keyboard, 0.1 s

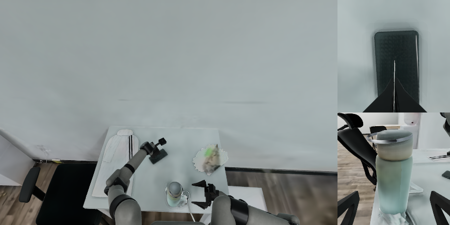R 111 1027 302, -99 3 10, 10 1 99, 89. L -112 1138 606, 28 94 19, 56 1 -83, 1. Camera 1180, -2 75 66, 100 3 0

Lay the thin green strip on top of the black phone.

L> a1 f3 x1
